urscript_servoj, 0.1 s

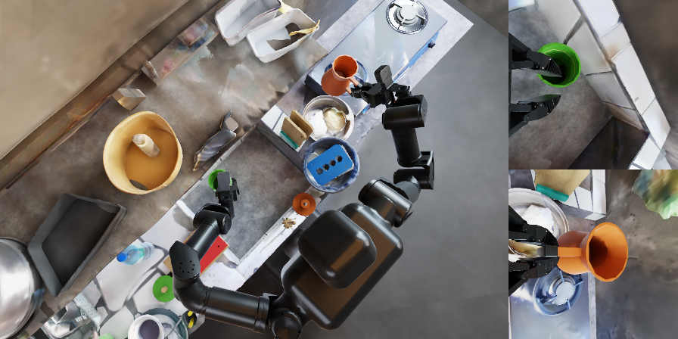R joints 17 -37 -55 -128 1 83 63, 333 -596 348, 70 -3 -71, -4 -100 0, 16. L joints 84 149 44 -103 107 5 26, 469 43 137, 44 -37 -82, -65 -76 0, 33. Camera 245 97 1472, 13 -13 -98, -71 -70 0
servoj([0.3002, -0.6522, -0.9551, -2.2395, 0.0157, 1.4525, 1.1065]) # right
rq_move(212) # right
servoj([1.4652, 2.6000, 0.7767, -1.8062, 1.8738, 0.0932, 0.4559]) # left
rq_move(165) # left

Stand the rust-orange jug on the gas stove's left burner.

servoj([0.2953, -0.6520, -0.9562, -2.2374, 0.0133, 1.4481, 1.1092]) # right
rq_move(255) # right
servoj([1.5538, 2.6644, 0.7889, -1.6995, 1.8700, 0.0642, 0.4494]) # left
rq_move(159) # left
